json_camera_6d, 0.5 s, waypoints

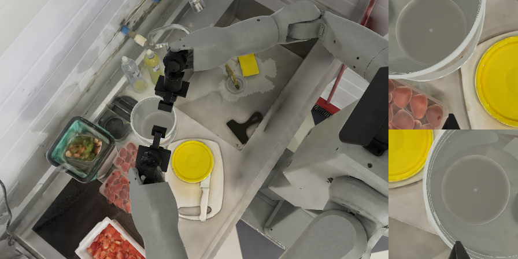R -83 -89 1127, -14 59 80, -97 -24 1, 0. L -123 72 1103, 6 -22 97, 97 25 -1, 0. Camera 1499, 0 -21 -98
{"right": {"position": [-0.083, -0.089, 1.127], "rotation": [-0.198, 0.772, -0.604, -0.970, -0.243, 0.007], "gripper": 0.000}, "left": {"position": [-0.123, 0.072, 1.103], "rotation": [0.237, -0.945, -0.227, 0.969, 0.245, -0.007], "gripper": 0.000}}

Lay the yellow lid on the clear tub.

{"right": {"position": [0.017, -0.005, 1.161], "rotation": [-0.205, 0.769, -0.605, -0.973, -0.227, 0.041], "gripper": 0.000}, "left": {"position": [-0.035, 0.187, 1.115], "rotation": [0.220, -0.948, -0.231, 0.972, 0.234, -0.033], "gripper": 0.000}}
